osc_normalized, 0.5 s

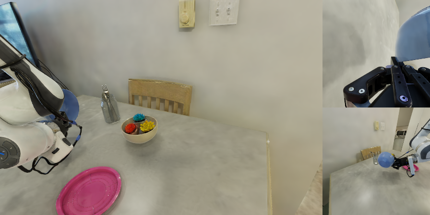R 568 155 96, 69 62 -38, 43 7 90, 3. Camera 288 -466 428, 76 46 -45, 49 -87 -7

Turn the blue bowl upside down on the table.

[-0.096, -0.046, -0.017, 0.406, 0.352, -0.146, 1.00]
